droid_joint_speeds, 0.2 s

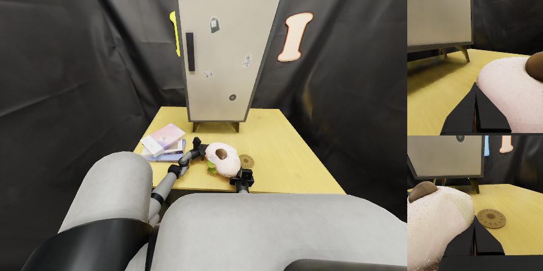R joints 54 17 -14 -128 -13 -17 20, 377 -126 59, 99 -13 -1, -13 -99 0, 0. L joints 11 25 -17 -95 15 -18 -42, 515 24 63, 53 -85 0, -85 -53 -1, 0. Torso joints 621. Base. Camera 63 61 597, 71 1 -70, 0 -100 -1

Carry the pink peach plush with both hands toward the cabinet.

[0.07, 0.02, 0.01, -0.29, 0.00, 0.24, 0.05, 1.00, 0.01, 0.15, 0.05, -0.34, 0.06, 0.20, 0.19, 1.00, 0.000, 0.000, 0.000, 0.00]
